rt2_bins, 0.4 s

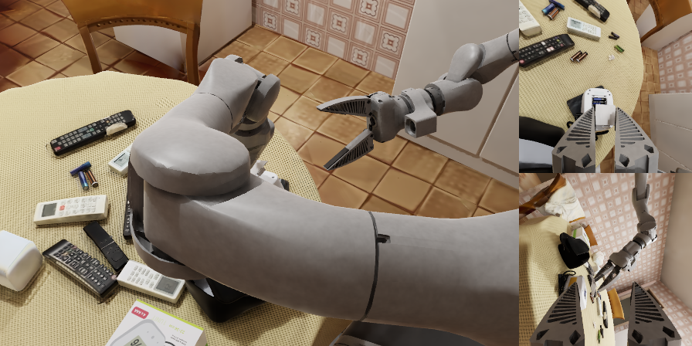R 460 -120 166, 40 92 -1, 34 -14 93, 119. L 562 3 116, 27 -30 -91, 12 -93 34, 47. Camera 90 507 865, 44 -50 -75, -75 -66 0

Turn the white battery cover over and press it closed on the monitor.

0 127 129 127 128 129 128 0 139 127 113 167 115 127 156
